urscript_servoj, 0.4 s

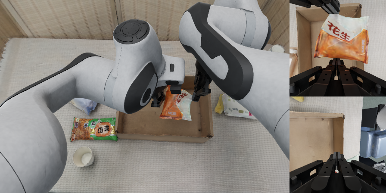R joints 8 11 -5 -107 9 93 49, 493 -189 264, -41 12 -90, -91 4 42, 1. L joints 8 5 -39 -122 -11 134 27, 492 -75 258, 3 -24 -97, -99 9 -5, 1. Camera 215 -27 876, 41 1 -91, 2 -100 0
servoj([0.1325, 0.1908, -0.0911, -1.8677, 0.1578, 1.6302, 0.8517]) # right
rq_move(251) # right
servoj([0.1385, 0.0886, -0.6774, -2.1221, -0.1914, 2.3335, 0.4681]) # left
rq_move(251) # left

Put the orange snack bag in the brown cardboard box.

servoj([0.1555, 0.3550, -0.0544, -1.9757, 0.2163, 1.9051, 0.8557]) # right
rq_move(254) # right
servoj([0.1019, 0.3270, -0.6258, -2.2075, -0.1279, 2.6067, 0.5090]) # left
rq_move(254) # left
